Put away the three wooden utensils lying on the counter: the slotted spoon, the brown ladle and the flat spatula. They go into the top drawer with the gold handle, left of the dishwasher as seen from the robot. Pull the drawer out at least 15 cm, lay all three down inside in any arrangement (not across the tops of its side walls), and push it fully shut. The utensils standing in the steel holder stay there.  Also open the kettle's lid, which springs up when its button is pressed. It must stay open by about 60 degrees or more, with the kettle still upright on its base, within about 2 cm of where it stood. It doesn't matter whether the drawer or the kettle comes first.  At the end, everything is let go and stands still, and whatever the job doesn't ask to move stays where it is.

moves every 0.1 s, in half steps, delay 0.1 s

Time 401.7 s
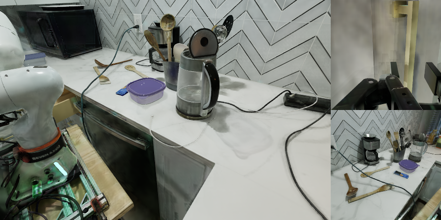C535 R286638437550554568465584459037e339519404

R512432444448528540500
R530412449439536553500
R552394452439544559500
R570386449444550562500
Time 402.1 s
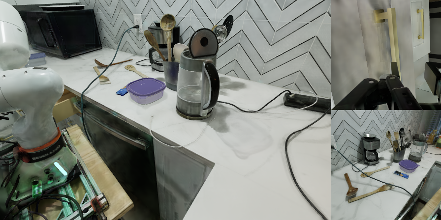C535 R282631430544579544441562448036e352511407

R588388447456554558500
R599394448467558555500
R610410457480558542500
R600442464489546525500
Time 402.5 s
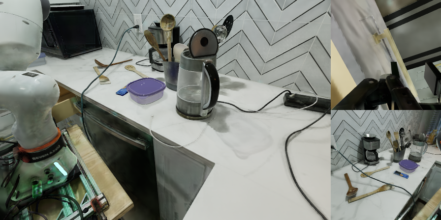C535 R289613427520598511411522460036e380494405

R600458470495546516500
R578478469497538509500
R590470480497548511507
R572482481496538508508
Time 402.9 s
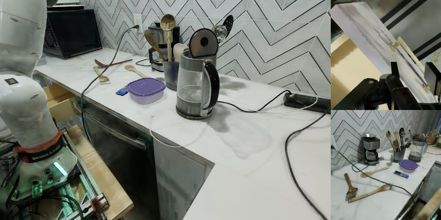C535 R300603427508600504402509480037e398485394

R592472492495552512506
R609466501493564513500
R631456509494576514500
R647452520492580515507
